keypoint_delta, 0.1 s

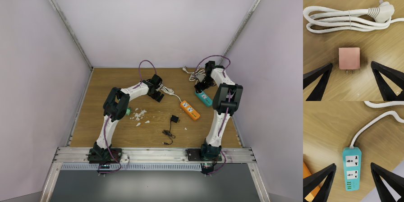R 382 785 573, 2 99 14, 85 -10 52, 77. L 29 823 540, 23 91 33, 81 1 -59, 86. Camera 849, 0 86 51, 100 0 0

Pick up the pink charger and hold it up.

R499494497494498489502503494 L502507507501499502501499501
